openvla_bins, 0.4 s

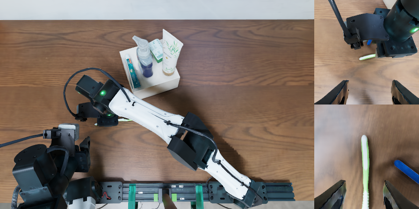R -192 51 749, -29 35 89, -14 -94 32, 36. L -221 104 575, 2 -45 89, 100 3 -1, 45. Camera 788, 0 -32 -95

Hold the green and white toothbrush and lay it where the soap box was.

121 136 151 128 127 124 97 128 128 128 128 128 128 128
